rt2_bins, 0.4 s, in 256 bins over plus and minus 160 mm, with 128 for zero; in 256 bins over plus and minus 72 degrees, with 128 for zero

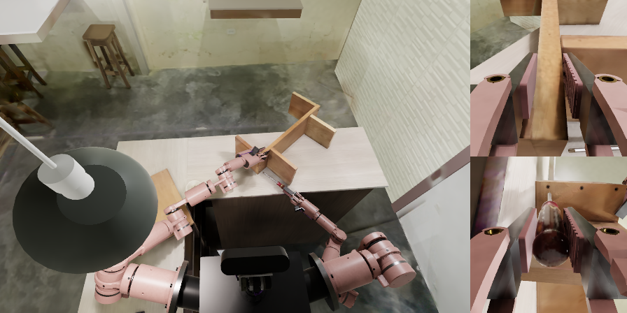R 440 -240 41, 77 64 -6, 3 7 100, 21. L 604 -136 180, 58 -67 -47, -76 -65 0, 21. Camera -119 45 1260, 54 -2 -84, -5 -100 -1

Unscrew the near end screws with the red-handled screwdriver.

0 131 138 126 128 128 128 220 128 128 128 128 128 128 255
